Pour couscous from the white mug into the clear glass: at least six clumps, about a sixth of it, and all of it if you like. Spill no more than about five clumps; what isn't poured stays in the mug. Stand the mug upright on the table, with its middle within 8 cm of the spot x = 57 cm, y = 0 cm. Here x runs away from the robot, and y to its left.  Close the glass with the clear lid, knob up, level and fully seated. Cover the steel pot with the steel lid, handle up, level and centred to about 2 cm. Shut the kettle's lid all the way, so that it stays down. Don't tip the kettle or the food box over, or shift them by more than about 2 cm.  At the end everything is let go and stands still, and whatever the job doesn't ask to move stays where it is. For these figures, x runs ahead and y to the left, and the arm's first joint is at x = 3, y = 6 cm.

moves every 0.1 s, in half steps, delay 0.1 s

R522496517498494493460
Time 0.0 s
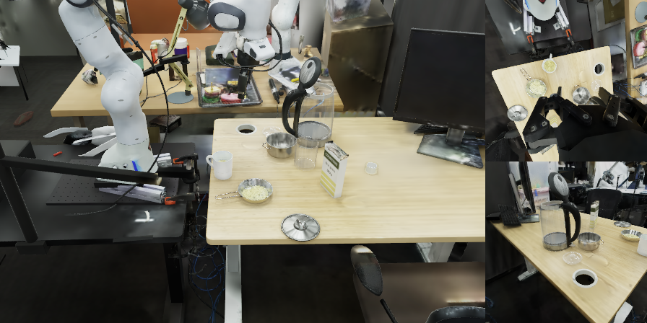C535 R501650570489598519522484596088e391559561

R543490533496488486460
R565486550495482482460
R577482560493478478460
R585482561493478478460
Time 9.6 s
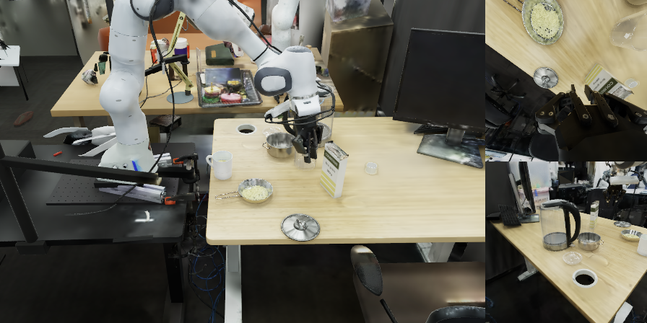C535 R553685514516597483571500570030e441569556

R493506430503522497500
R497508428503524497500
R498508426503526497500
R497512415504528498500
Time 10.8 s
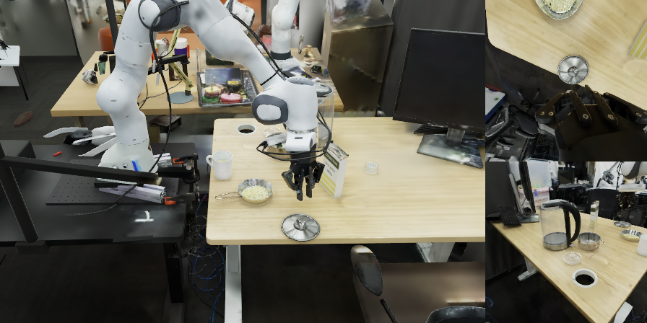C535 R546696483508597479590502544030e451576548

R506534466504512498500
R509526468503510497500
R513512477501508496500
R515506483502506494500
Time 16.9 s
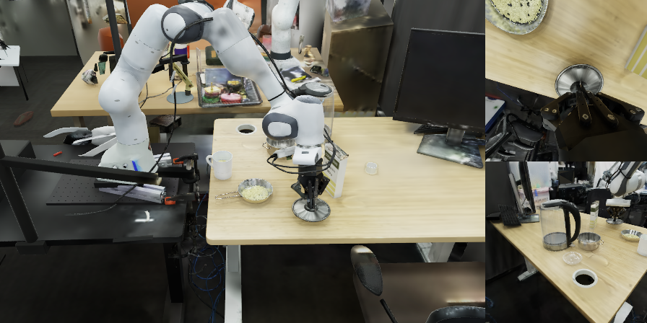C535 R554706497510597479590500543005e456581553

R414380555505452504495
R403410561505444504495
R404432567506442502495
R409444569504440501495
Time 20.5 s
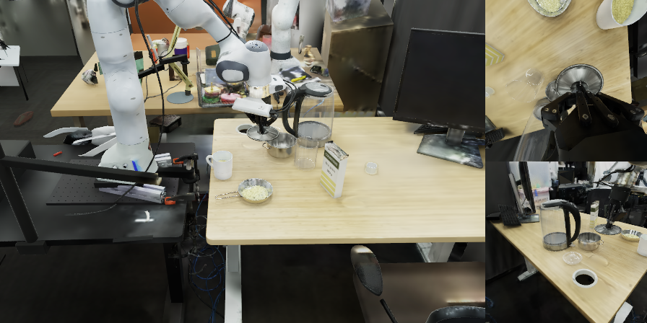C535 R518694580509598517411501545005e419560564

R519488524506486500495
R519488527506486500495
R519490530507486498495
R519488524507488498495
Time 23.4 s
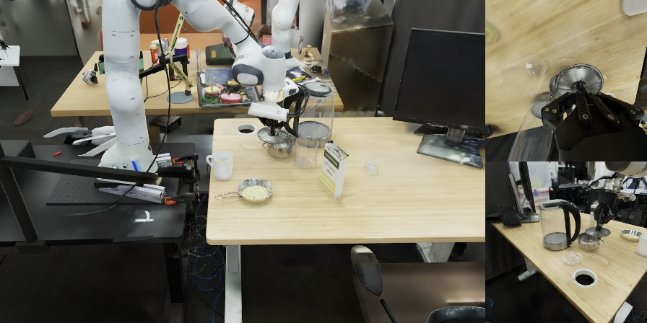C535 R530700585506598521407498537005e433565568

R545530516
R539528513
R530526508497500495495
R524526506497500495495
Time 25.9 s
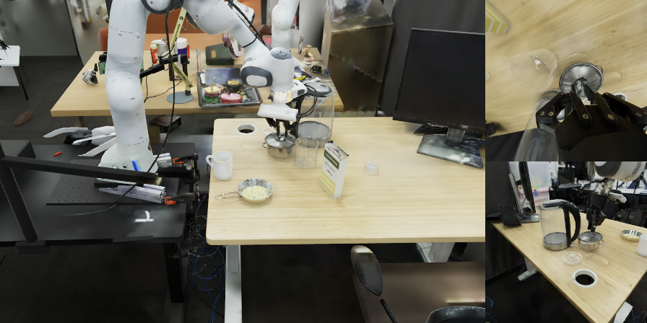C535 R536695584507599515408500539043e433566569

R369414488473532527540
R363436492471534527540
R389458490477528523532
R395470480475528523523
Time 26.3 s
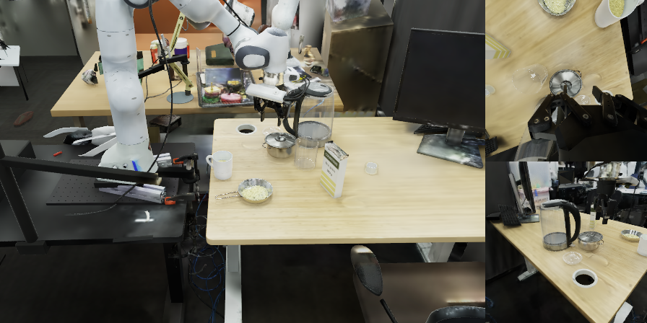C535 R521687584496600502414495551079e423562566

R395474468472532526514
R394476457466534529505
R393478451465536528500
R401482440462538528500
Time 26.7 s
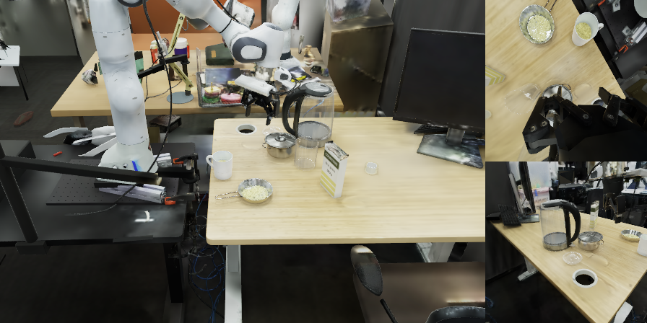C535 R510685580483598491422492563088e420561565

R406484431462538528500
R416490420462538528500
R425494415462536528500
R447496430470528522500
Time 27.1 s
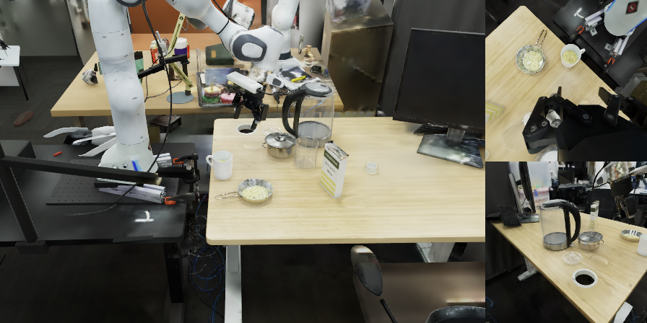C535 R498685571467592479435494576088e420561565

R461508436473524519500
R469512441475522516500
R474514442478520516500
R478510446480518514500
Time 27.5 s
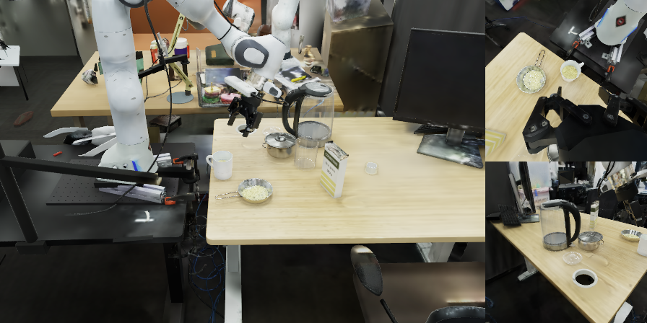C535 R492689563458587474443497582088e423562566

R485502457482514511500
R490502469485510508500
R493504478489508506500
R493504481490506505500
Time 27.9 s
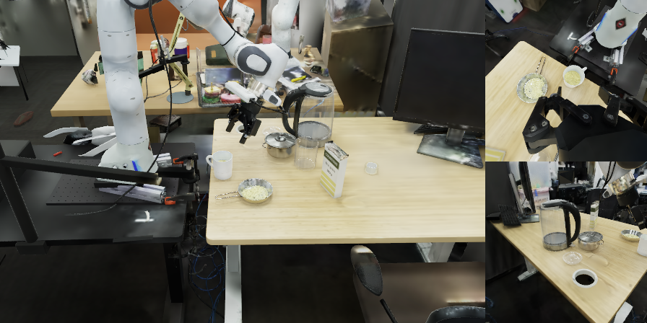C535 R491692560454584472446499584088e427563567

R495506482490506505500
R496506483492506503500
R499508483493506502500
R499506483492506501500
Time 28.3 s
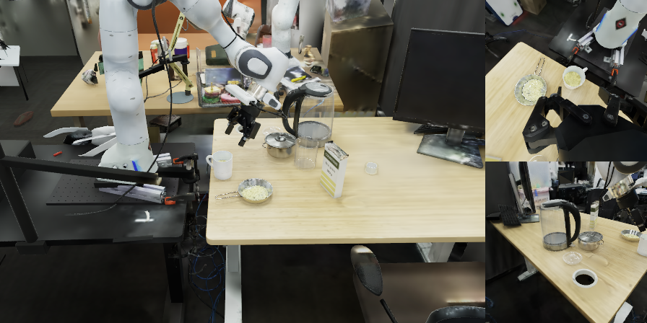C535 R490694559452583472447498585088e429564567

R500502484493506499500
R502498486493504499500
R502496486494504498500
R503494487494504498500
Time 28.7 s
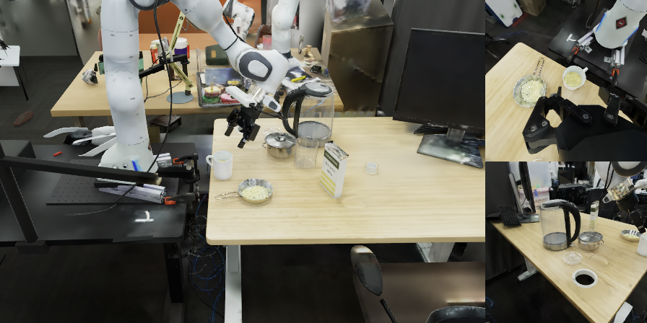C535 R490695559451583471447499585088e430564567

R503494487494504498500
R502494489
R501494493
R498496496
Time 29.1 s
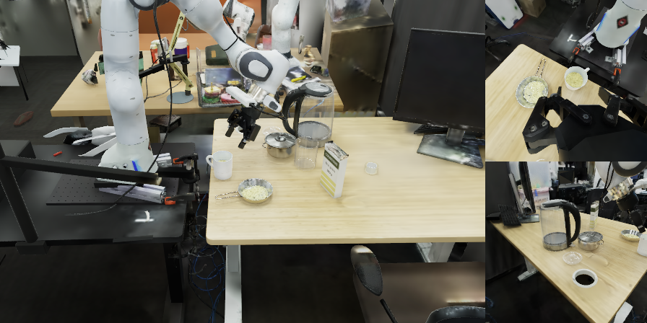C535 R490695557452582470449501586088e430564567

R498496499
R497496500
R497496500
R496496502
R496496502
R496496502
R496496502
R496496502
R497496500
R497496500
R497498500
hold
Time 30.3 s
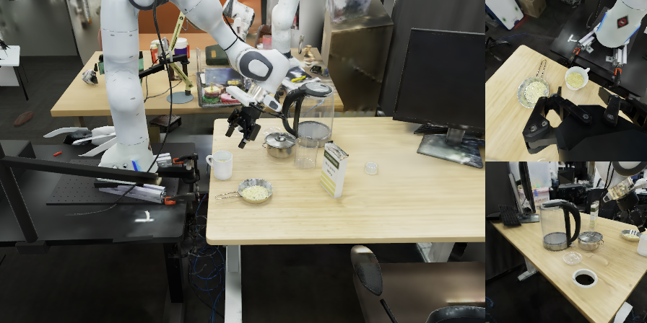C535 R490694557452582470449501586088e430564567

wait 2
R491516495
R482532490
R475548486
R473562482
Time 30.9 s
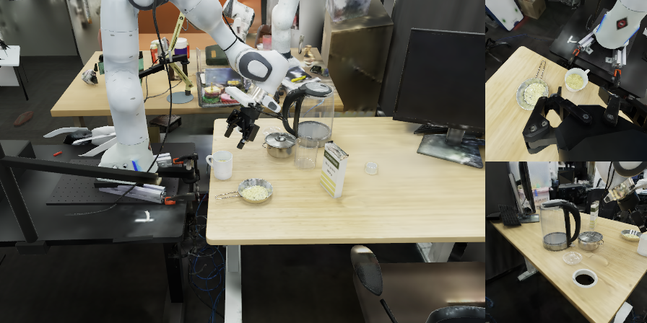C535 R488696556451582470449501586088e430564567

R475572480
R473578479
R476576479
R477574480
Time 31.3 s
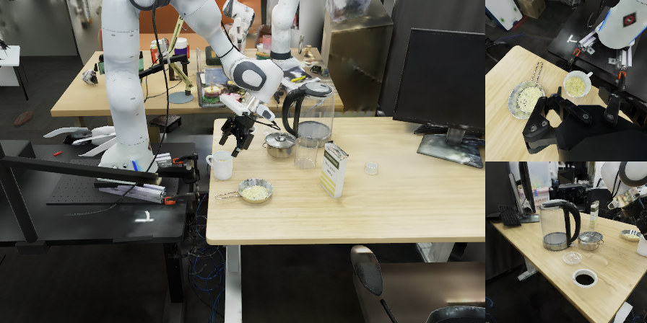C535 R483704554451582470449501586088e431564567

R485564481
R489558485
R496544489
R502532491
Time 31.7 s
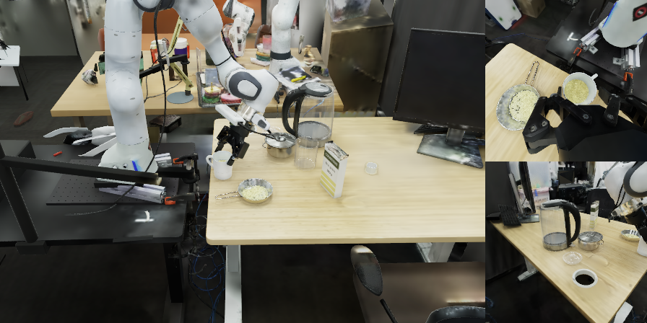C535 R480710552451581470449501586088e434566568

R505522494
R507518495
R507518495
R504516495
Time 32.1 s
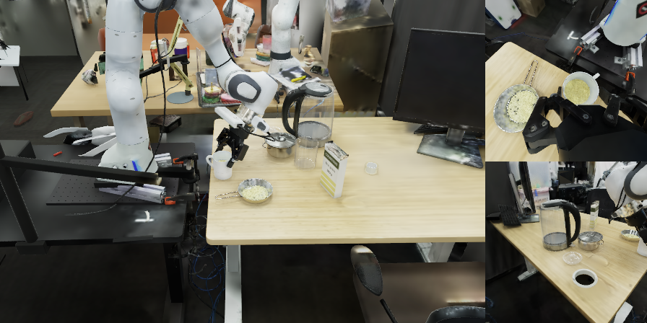C535 R480712552451582470449501586088e435566568

R501512496500500500460
R500506500500500500460
R500502503500500500460
R502500504500500500460
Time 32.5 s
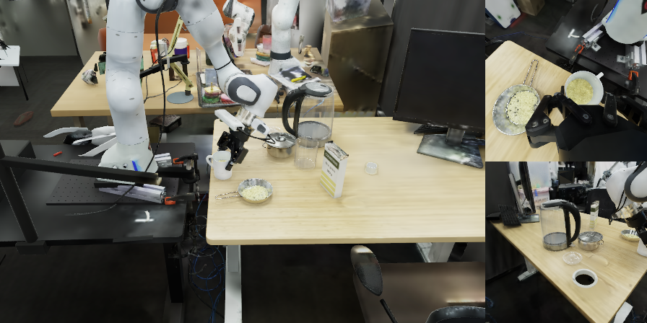C535 R480713551452582470449501586072e436567568

R502498504500500500460
R502498504500500500460
R502498504500500500460
R502498504
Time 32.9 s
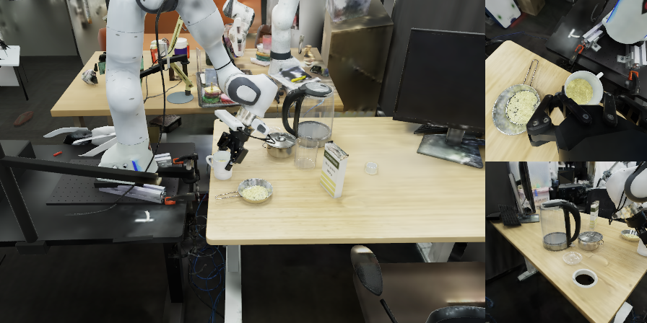C535 R480713551452582470449501586072e435566568

R502498504
R502498504
R502498504
R502470504
R502442504
R509396505501502498490
R513352503503502497490
R546340511511508488490
R573346519517512480490
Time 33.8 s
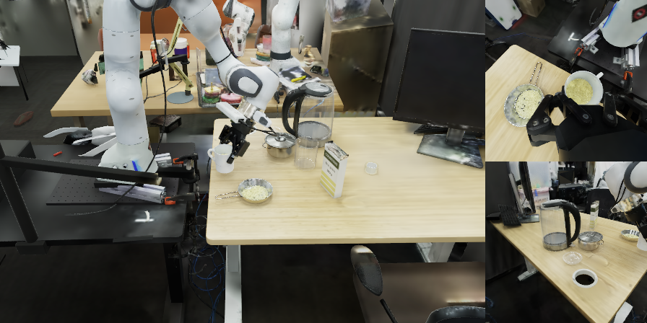C535 R484701552453583470450503587072e429564566

R585384524523514477490
R587422529524514479490
R584452529524512481490
R565472523522508487490
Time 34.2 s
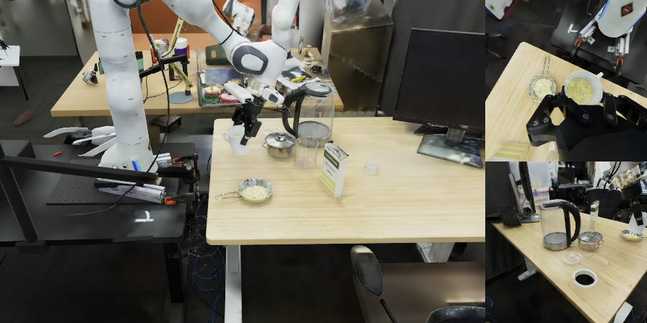C535 R499687555465592482458502591072e421561563

R571480522520508486490
R582484522523510483490
R595484525523512480490
R581484520520508483490
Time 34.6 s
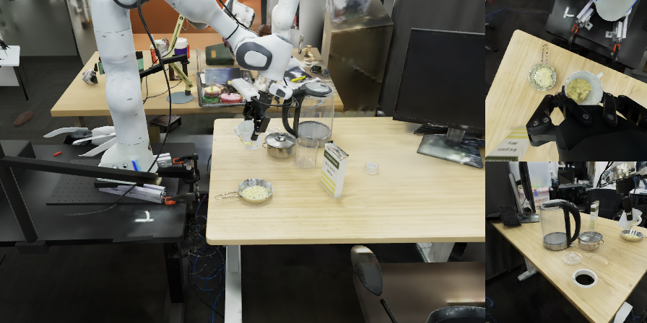C535 R508685558473596491463499593072e423561563

R583484520520508483490
R589484523522508482490
R599482523524510479490
R583484517520506483490
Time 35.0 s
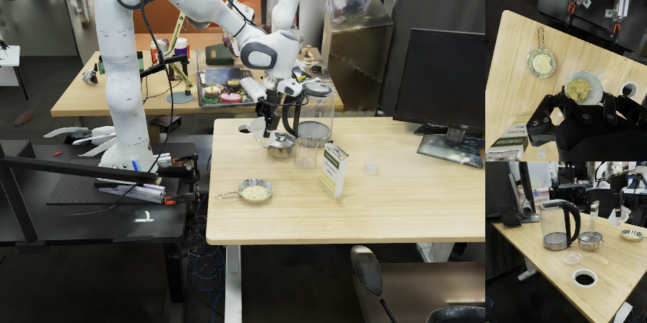C535 R520684561483598500469494595072e426562563

R586482517519506482490
R591482521520508480490
R601480525523510477490
R585484519519506482490
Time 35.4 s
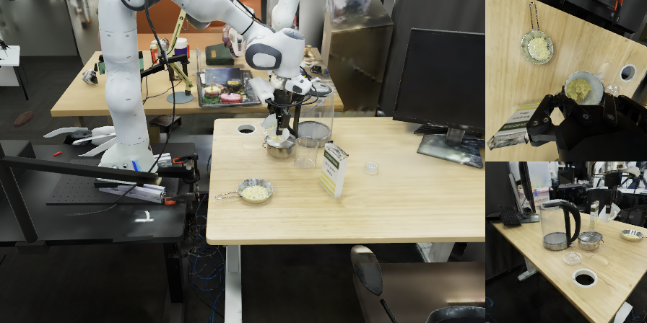C535 R532682564493599509474490596072e429563563

R588484519517506480490
R593482521519506479490
R602480526521508476490
R586482523517506480490
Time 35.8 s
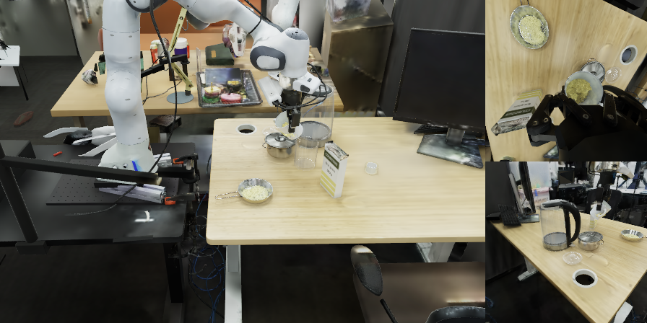C535 R545680567505598517479484596072e433565564

R589482523517506480490
R595482525517506478490
R605480529520508475490
R589484523516504479490
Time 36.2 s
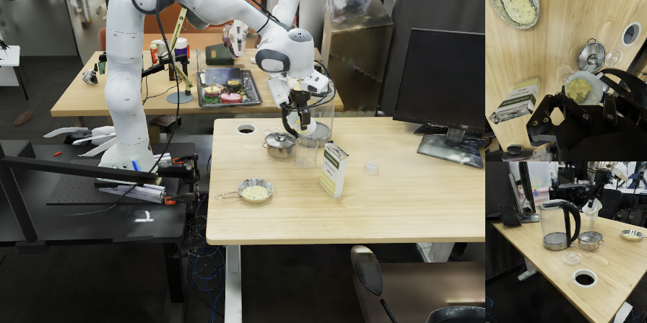C535 R555678569515596523483480596072e437567564

R585492522516504479490
R581500520514504481490
R578502521514504481490
R571504520513502482490
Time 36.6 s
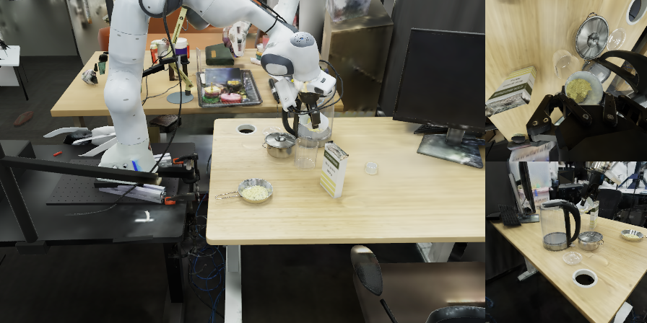C535 R565679571525593528486475596072e442569565

R562500517510500485490
R549504514508498488490
R536506510505498491490
R526508510505496494490
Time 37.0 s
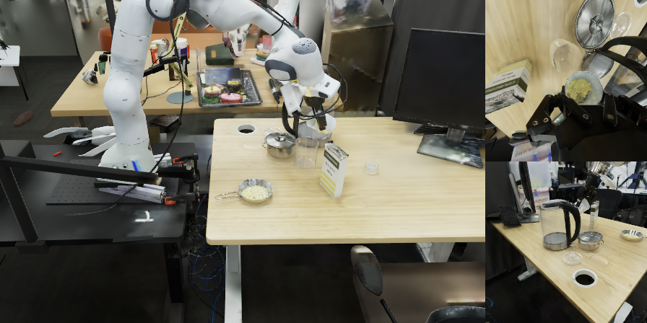C535 R570681572529591530487472595072e446572565

R522510509505496494490
R522510509504496493490
R522510509504496493490
R520506510502496494490
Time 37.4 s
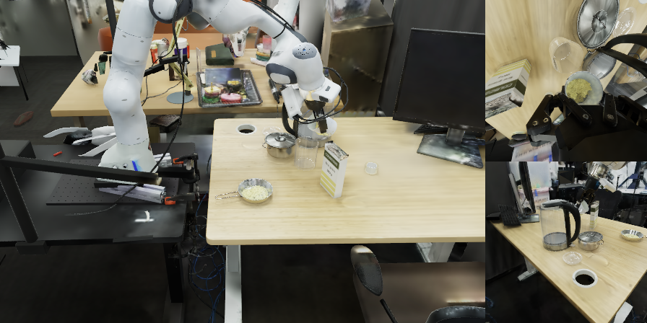C535 R571684572530590531487472595072e447573565

R518500510502496494490
R519494509502496494490
R517490507502496494490
R517488507502496494490
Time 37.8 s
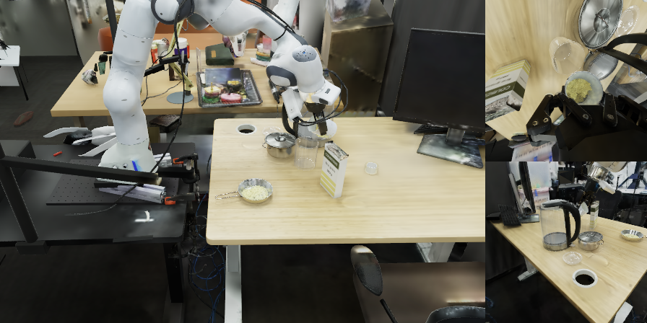C535 R571686573530590531487472595072e448573565

R516488509502496494490
R515492508504496495490
R509496505
R505500504
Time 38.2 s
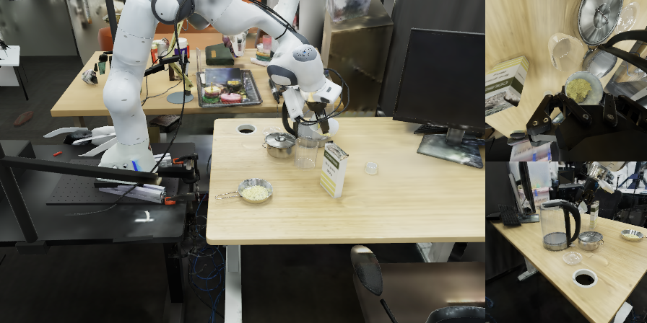C535 R573684573532589532485471595072e449574565

hold
hold
hold
R497498500
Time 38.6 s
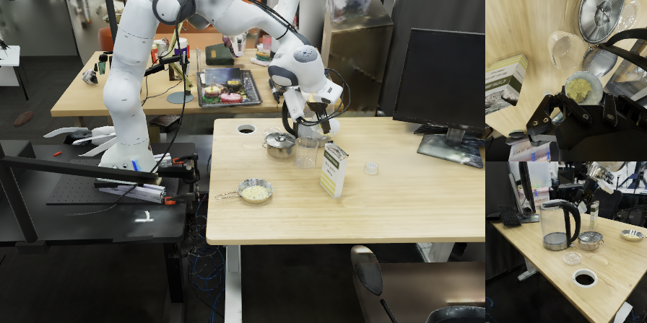C535 R574684574532589533485471594072e449574565

R496498502
R496498502
R496498502
R496498502
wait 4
R500502500502500491490
R500506503506500484490
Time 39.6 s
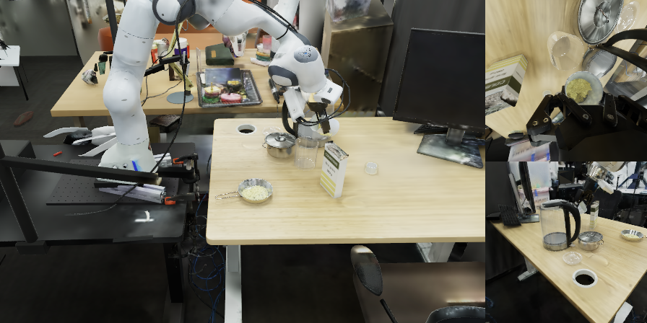C535 R574684574532589534484470594072e449574565

R500514503510500471490
R497524497510502461490
R488526492510502455490
R481522486510502455490
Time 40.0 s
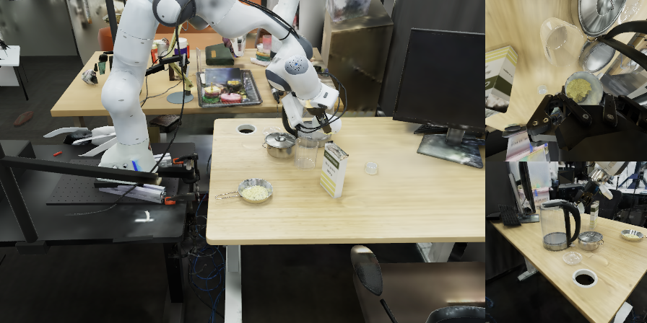C535 R576685576547578542478464591072e449574563

R476514482507502456490
R475508480507504456490
R473502482506504460490
R471498488506500463490
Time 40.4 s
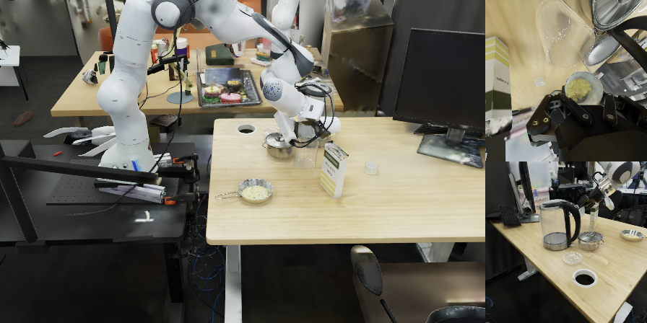C535 R575687575566558547470463588072e449574558

R470494492507498468490
R470490492508500470490
R466490494507500474490
R464490495506500476490
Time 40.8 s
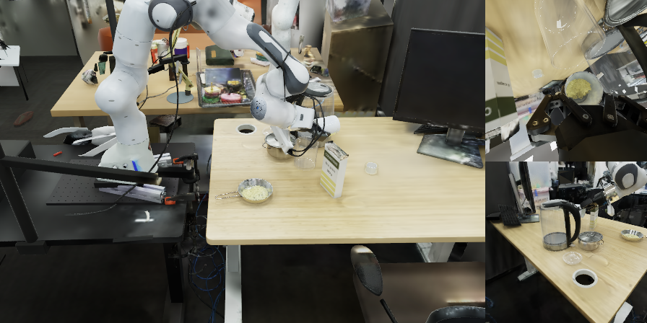C535 R575686574574545550464464586072e449574556

R464492495506500476490
R463492494507500477490
R463496494504500480490
R464498492505500483490
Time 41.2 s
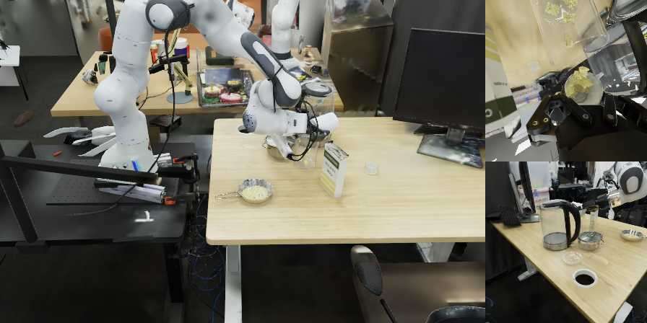C535 R573683573580530552458465584072e448574554

R467502495502500491490
R471506496
R474510499
R476510500
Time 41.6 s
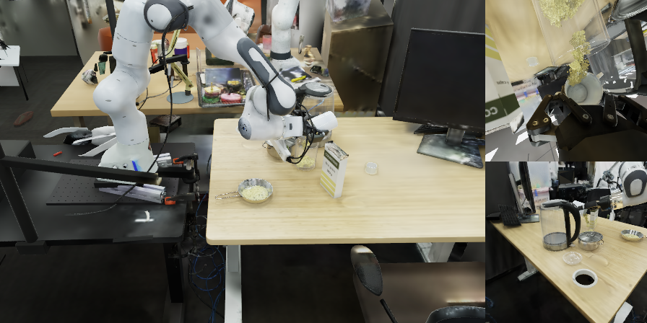C535 R572683573581526552457466584072e448574553

R476510500
R476512500
R480510501495500512490
R489506504491500519490
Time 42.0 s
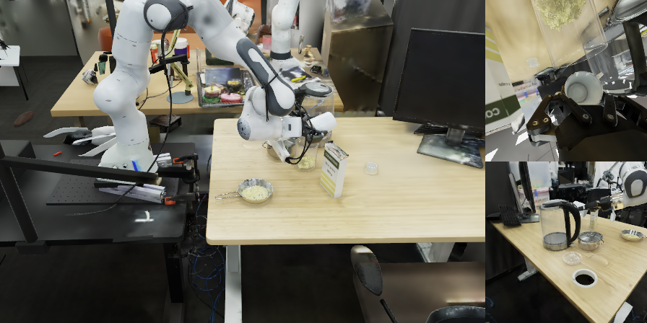C535 R571684572581528552458466584072e447573553

R500502506487500533490
R508498509482500545490
R516490509481500552490
R523484507479500554490
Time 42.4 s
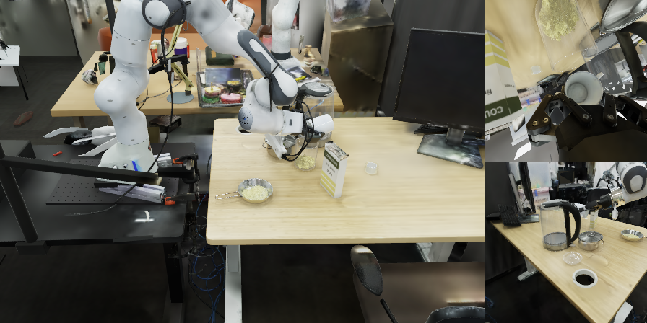C535 R570684574572548550463464586072e445571556

R517478502482504554490
R511476496482510554490
R485472484490520550490
R463466475497528548490
